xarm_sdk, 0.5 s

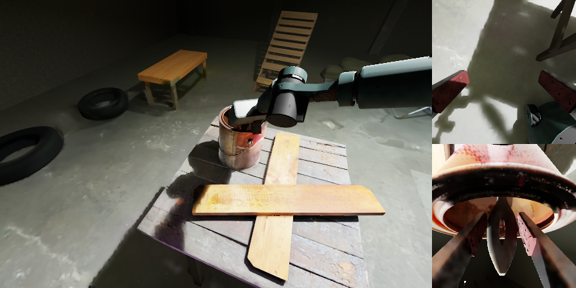R 851 -107 189, 60 14 -79, -21 98 1, 35. L 467 410 -307, 44 1 -90, -2 -100 -2, 86. Base. Camera 347 -2 553, 74 -1 -67, 0 -100 0
right.set_servo_cartesian([850.9, -107.0, 189.5, 179.1, 37.8, -168.2])
right.set_gripper_position(343)
left.set_servo_cartesian([467.0, 409.7, -307.3, -178.9, -25.9, -1.6])
left.set_gripper_position(850)
base.move(0.0, 0.0, 0.0)

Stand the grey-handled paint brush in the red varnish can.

right.set_servo_cartesian([852.2, -107.0, 187.7, 179.3, 37.9, -167.9])
right.set_gripper_position(0)
left.set_servo_cartesian([467.1, 409.6, -307.2, -178.9, -26.0, -1.6])
